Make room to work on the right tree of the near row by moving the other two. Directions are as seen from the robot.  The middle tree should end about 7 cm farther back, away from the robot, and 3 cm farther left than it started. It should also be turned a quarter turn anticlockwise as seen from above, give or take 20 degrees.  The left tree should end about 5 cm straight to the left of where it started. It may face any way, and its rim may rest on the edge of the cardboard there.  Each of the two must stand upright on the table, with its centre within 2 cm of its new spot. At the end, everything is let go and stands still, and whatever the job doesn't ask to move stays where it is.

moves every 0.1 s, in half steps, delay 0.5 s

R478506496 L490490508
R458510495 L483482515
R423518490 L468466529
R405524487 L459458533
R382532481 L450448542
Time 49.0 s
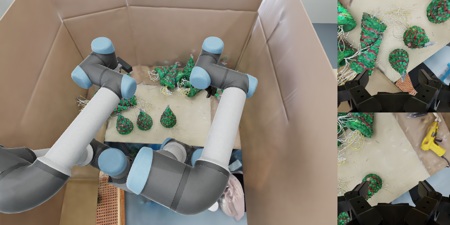C562 R540692382500600499577499436085 L436693380498600496575499434085

R376534480 L447446543
R370534479 L445444547
R371536481 L443444545
R369536481 L443446545
R371538481500500500500 L445446545
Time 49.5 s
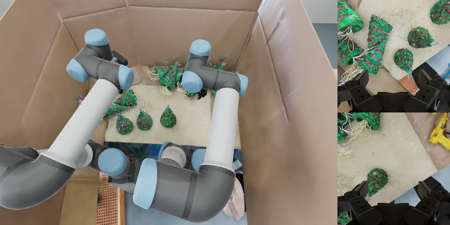C562 R523695380501600499577499436085 L430686386499600496575499433085

R370536479 L445446547
R372536479 L445444547
R380534480 L448450541
R391530483 L452454538
R413524486 L462466530
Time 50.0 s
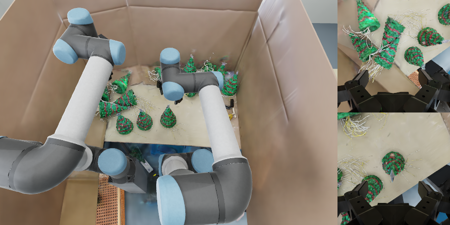C562 R494702376500600499577499436085 L418672397499600497575499433085

R431520490 L469472525
R457514492 L481484515
R470510495 L486490510
R486504498 L493498503
R492504499 L496500499
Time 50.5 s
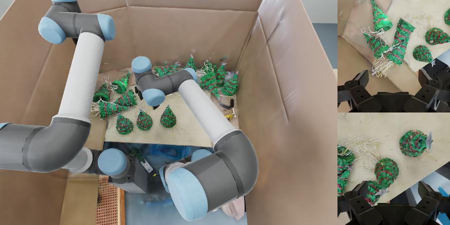C562 R468708372500600500577500436085 L407661407498600497575499434085

L498502498
L498502498
R500504498 L498504500
R500504498 L498504500
hold
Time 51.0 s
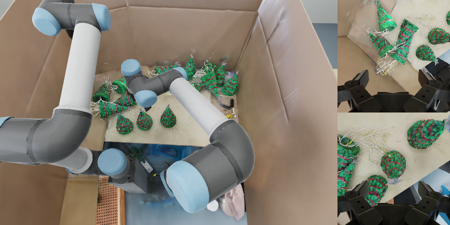C562 R462710372500600500577500436085 L404658409498600497575499433085

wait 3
R502518498502500500492
R502534500502500500492
R502558500500500500478
R500568502500500500485
R500566500500500500478
R500554500500500500492
R502536500500500500493
R502524500
R502512502500500500460
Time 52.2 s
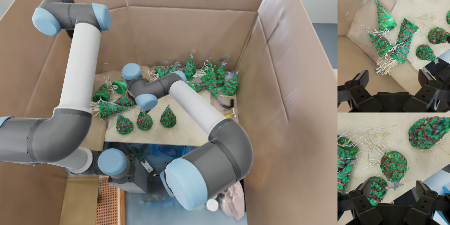C562 R462719371500600500577500436064 L404658409498600496575499434085

R500506502500500500460
R500502502500500500460
R500500502500500500460
R502500500500500500470
R502500502500500500470
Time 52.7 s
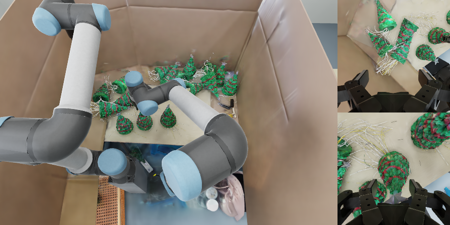C562 R462727371500600500577500436055 L404658409498600496575499434085

R502494500500500500470
R500490500
R500478500
R500470502
R499474504
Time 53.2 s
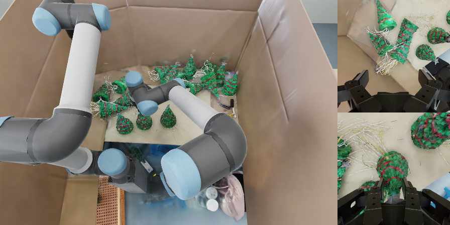C562 R462727371500600500577500436030 L404658409498600496575499434085

R499486504
R499494504
R500494502
R500494502
R500496502
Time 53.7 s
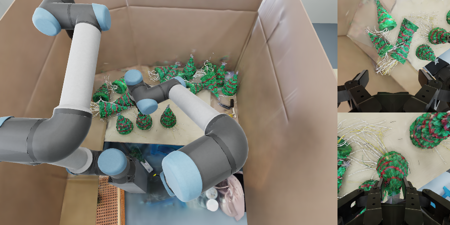C562 R462724371501600499577499436030 L404658409498600496575499434085

hold
hold
R499498506502490500490
R496498509502480500490
R493500517500456500490
R490502523500440500490
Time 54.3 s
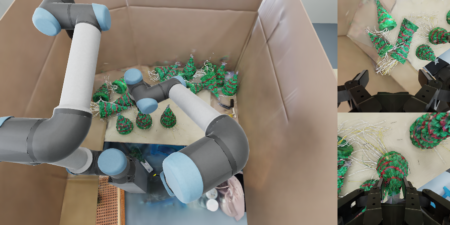C562 R462723371500600499577499436030 L404658409498600496575499434085

R488502532500420500490
R485502536500410500490
R485504540498400500490
R484504542498396500490
R484506542498398500490
R483506540500400500490
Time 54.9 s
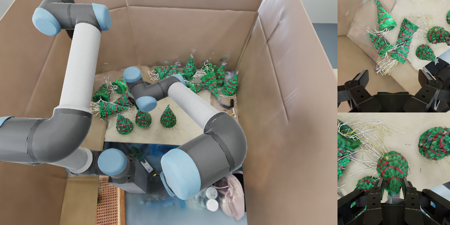C562 R461723375500600500592500460030 L404658409498600496575499434085

R486510534500412500490
R488510530500422500490
R492510521498444500490
R493510515498460500490
R497514508500482500490
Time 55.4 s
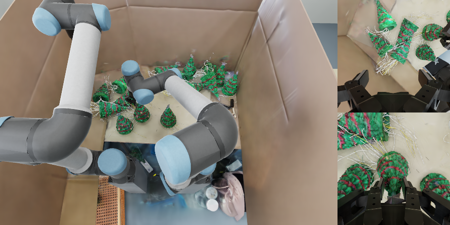C562 R457723385500600500590500543030 L404658409498600496575499434085

R497516504500492500490
R500516500
R500514498
R500512498
R501510496
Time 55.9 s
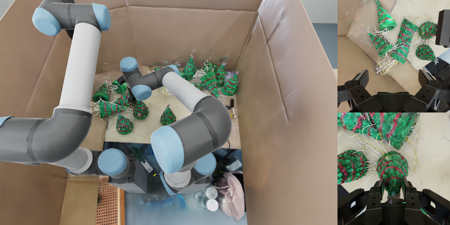C562 R455724389500600500564500577030 L404658409498600496575499434085

R501508496498500498531
R501508496498500498531
R500508498498500500531
R500508498498500500524
R500506498500500500511
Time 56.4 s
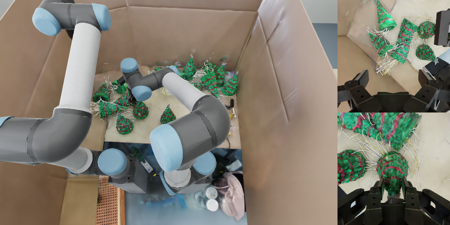C562 R455726390499600501564500577030 L404658409498600496575499434085

hold
hold
hold
hold
R498480500500500500524
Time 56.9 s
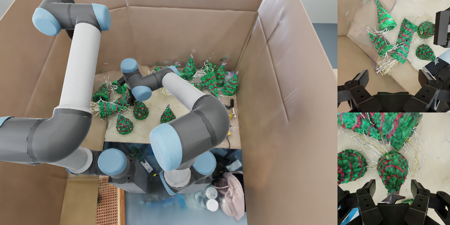C562 R455727389500600500564500577061 L404658409498600496575499434085

R498460500500500500524
R496428497500500500524
R495412495500500500511
R471414468
R449432444
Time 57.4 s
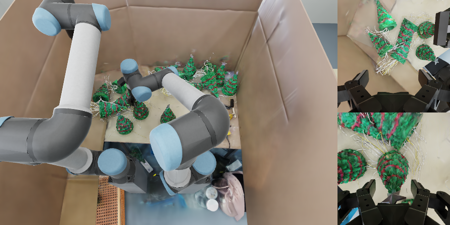C562 R455727389500600500564500577061 L404658409498600496575499434085

R429466420
R425488418
R427504420
R432506427
R446504441
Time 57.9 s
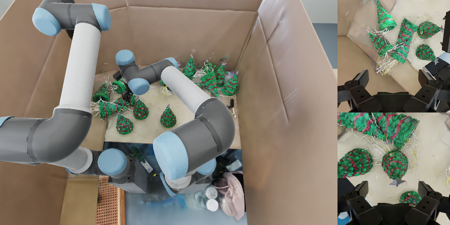C562 R451711384500600499564500577085 L404658409498600496575499434085

R456504453
R473502471
R481502482
R491500492
R494500497
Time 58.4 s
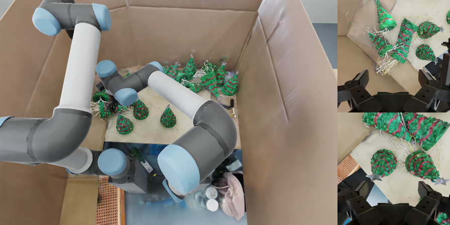C562 R437710369500600500564500577085 L404658409498600496575499434085

R498498502
hold
hold
hold
hold
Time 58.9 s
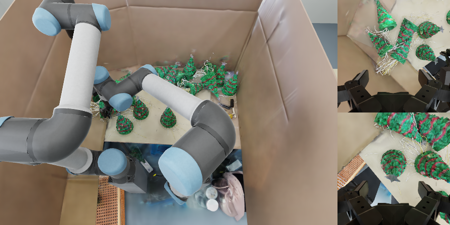C562 R432711363500600500564500577085 L404658409498600496575499434085

R498518502500500500492
R495534505500500500492
R495556505500500500478
R497566504500500500485
R500566500500500500478
R502556498500500500492
R502538498500500500493
R502528498
R502514498498500500460
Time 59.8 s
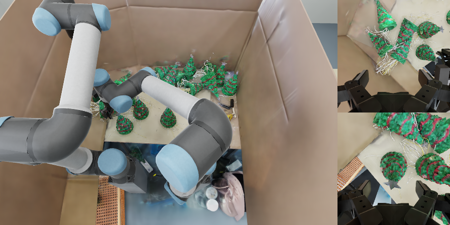C562 R431717364500600500564500577070 L404658409498600496575499434085

R502510498498500500460
R502504498498500500460
R502504498500500498460
R502500498500500498472
R502500498500500500471
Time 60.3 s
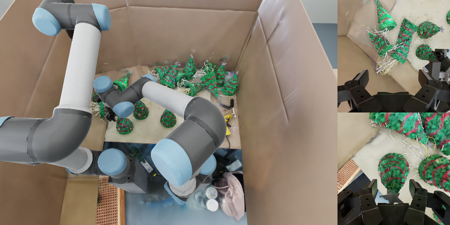C562 R431727364500600500564500577055 L404658409498600496575499434085

R502496498500500500471
R502490498
R500480498
R500470500
R500476500
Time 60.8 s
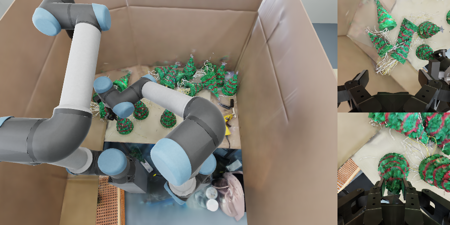C562 R431727364500600500564500577029 L404658409498600496575499434085

R500486500
R500494500
R500494500
R500494500
R500496500
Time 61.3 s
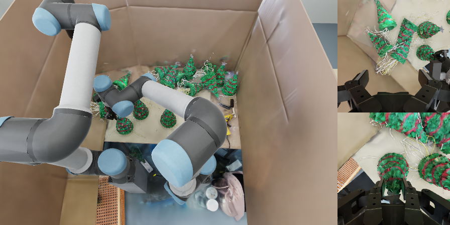C562 R431724364500600500564500577029 L404658409498600496575499434085

hold
hold
hold
R492498501
R484500501
R467500502
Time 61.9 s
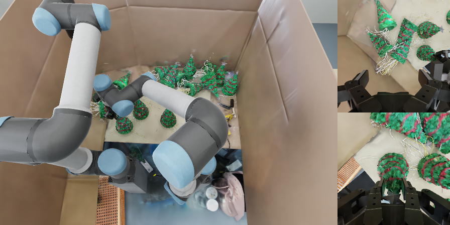C562 R431723364500600500564500577029 L404658409498600496575499434085

R459502501
R451504501
R451510499
R461514501
R469516501
R486516501
R492518501
R500516500
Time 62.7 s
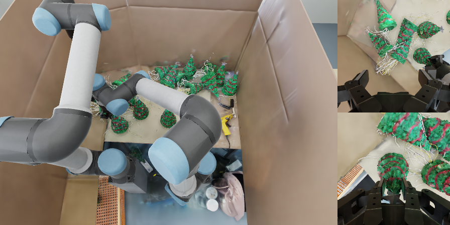C562 R422723364500600501564500577029 L404658409498600496575499434085

R500516500
R500512500
R500510500
R500510498498500500533
R500510498498500500533
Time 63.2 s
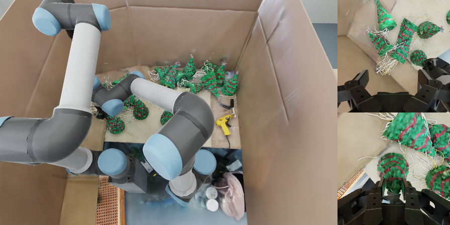C562 R418725364500600501564500577029 L404658409498600496575499434085

R500508498498500500533
R502506500500500498525
R502504500500500500512
hold
hold
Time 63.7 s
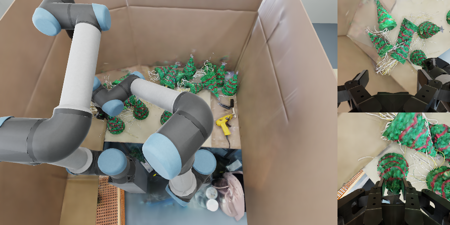C562 R418726364499600500564500577036 L404658409498600496575499434085

hold
hold
R500484500500500500524
R500470500500500500524
R500444500500500500524
